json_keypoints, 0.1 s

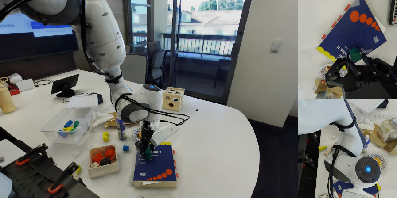R 489 -246 75, 1 8 -100, -96 27 1, 55. Camera 9 -546 638, 77 46 -44, 51 -86 -2
{"arm": {"points": [488.3, -255.2, 195.1, 525.1, -256.0, 74.9, 453.4, -235.9, 75.9]}}

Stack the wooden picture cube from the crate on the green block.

{"arm": {"points": [487.0, -254.9, 198.8, 523.5, -254.8, 78.5, 451.7, -234.2, 79.9]}}
